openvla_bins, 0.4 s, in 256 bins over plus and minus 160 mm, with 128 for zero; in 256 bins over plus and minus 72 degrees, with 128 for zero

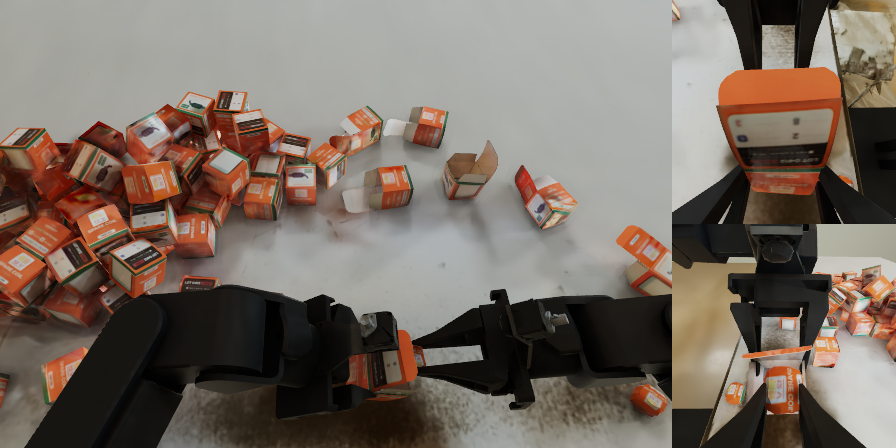R 85 134 417, -97 15 17, -4 -86 52, 22. L 28 153 439, 67 37 64, 3 85 -53, 47. Camera 579, 4 -53 -84

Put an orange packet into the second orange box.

121 132 135 128 128 128 43 128 128 128 128 128 128 103
